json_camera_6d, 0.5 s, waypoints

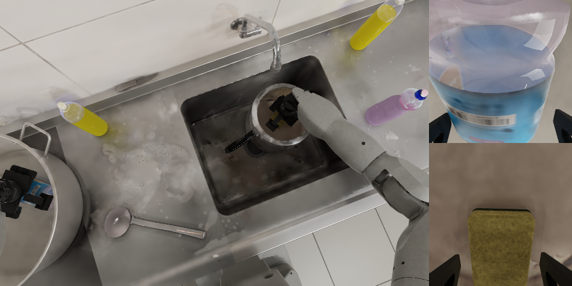R 280 -113 1175, -1 20 98, -72 -68 13, 68. L -565 145 835, -23 18 96, -28 93 -24, 88. Camera 1197, 0 -16 -99
{"right": {"position": [0.280, -0.113, 1.175], "rotation": [-0.694, 0.704, -0.151, -0.720, -0.681, 0.133], "gripper": 0.068}, "left": {"position": [-0.565, 0.145, 0.835], "rotation": [0.930, 0.328, 0.165, -0.285, 0.928, -0.239], "gripper": 0.088}}

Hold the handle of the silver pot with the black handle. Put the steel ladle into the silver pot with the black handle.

{"right": {"position": [0.273, -0.108, 1.116], "rotation": [-0.693, 0.704, -0.156, -0.721, -0.680, 0.131], "gripper": 0.069}, "left": {"position": [-0.494, 0.108, 0.664], "rotation": [0.931, 0.314, 0.188, -0.280, 0.942, -0.184], "gripper": 0.090}}
